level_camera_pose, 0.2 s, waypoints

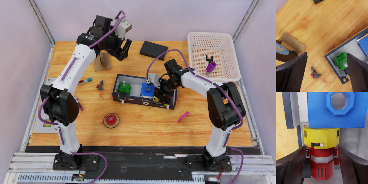R 121 918 502, -52 85 9, 16 0 99, 59. L -81 713 636, 50 65 57, 72 5 -69, 73. Camera 974, 0 87 50, 100 0 0
R530729376448585509516500599059 L480678409550565557572505431073

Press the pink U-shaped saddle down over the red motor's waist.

R531724374449585509517500599061 L480678409550566556571505430074
